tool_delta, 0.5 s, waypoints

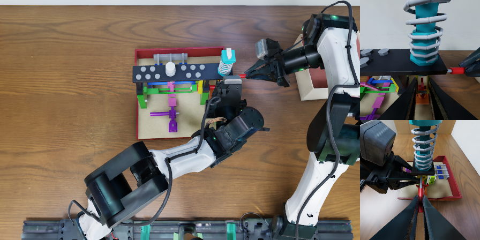R 189 714 372, -84 54 -5, -5 1 100, 9. L 117 742 356, -3 25 97, 100 0 3, 22. Camera 900, 0 95 32, 100 0 0

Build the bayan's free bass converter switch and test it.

R493504497498499500491 L501500496502500499478
